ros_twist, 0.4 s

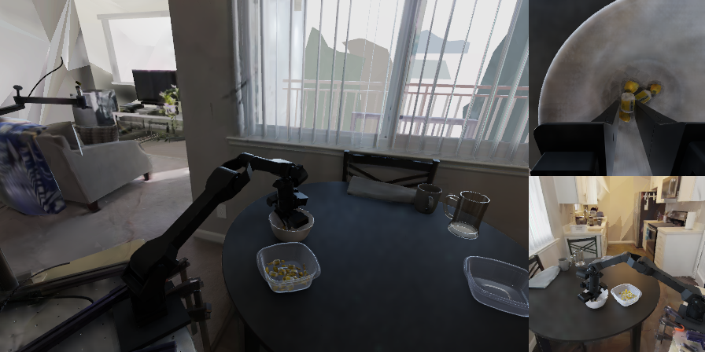R 518 145 37, 14 4 -99, -5 -100 -5, 14. Camera -36 -511 617, 52 75 -41, 83 -56 0

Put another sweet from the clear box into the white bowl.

twist: {linear: {x: -0.002, y: -0.004, z: 0.009}, angular: {x: 0.01, y: 0.00, z: -0.01}}
gripper: {position: 0.027}
